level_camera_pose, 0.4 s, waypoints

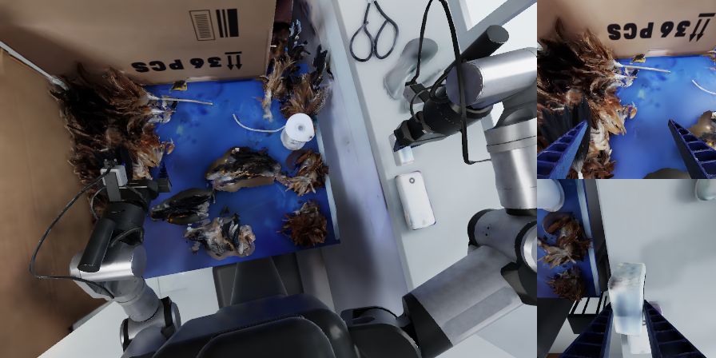R 403 640 143, 3 99 -12, 98 0 20, 38. L -282 725 101, -2 56 83, 100 -2 4, 103. Camera 919, 8 99 9, 100 -8 0
R601660286503599488598500520038 L429681275498556583600498504103

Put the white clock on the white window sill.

R603664287503599487598500520000
